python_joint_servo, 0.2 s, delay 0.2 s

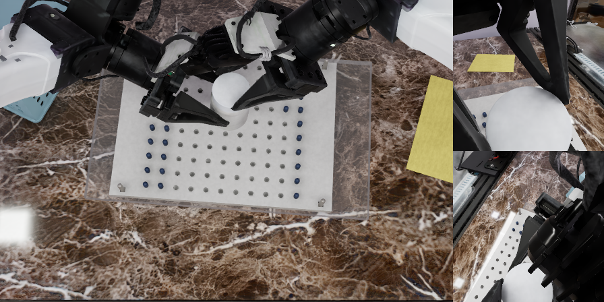R joints 44 118 107 -59 -46 -60, 273 -7 189, -29 71 -65, 94 34 -4, 43. L joints -37 116 78 -15 66 46, 270 5 139, -35 -88 -32, -93 35 7, 47. Camera 0 -4 875, 27 1 -96, 0 -100 -1
right.servo_j([0.766, 2.056, 1.866, -1.028, -0.800, -1.048])
right.gripper.move(0.043)
left.servo_j([-0.639, 2.030, 1.366, -0.261, 1.148, 0.810])
left.gripper.move(0.047)

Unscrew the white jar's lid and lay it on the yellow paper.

right.servo_j([0.768, 2.119, 1.953, -1.154, -0.883, -1.229])
right.gripper.move(0.028)
left.servo_j([-0.634, 2.079, 1.442, -0.422, 1.243, 1.015])
left.gripper.move(0.030)
